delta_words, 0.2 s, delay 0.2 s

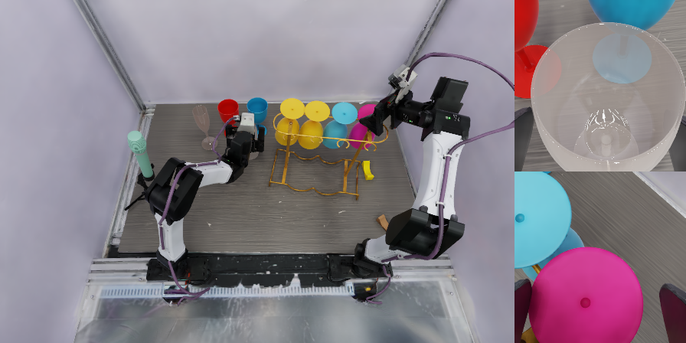R 323 615 543, -61 36 71, 72 -12 68, 87. L -63 850 636, 10 28 95, 99 2 -11, 86. Camera 973, -3 87 49, 100 3 0

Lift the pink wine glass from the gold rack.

R left 3 down 10 near 2 tipnear 2 cw 1 open 1 L tipaway 0 open 1
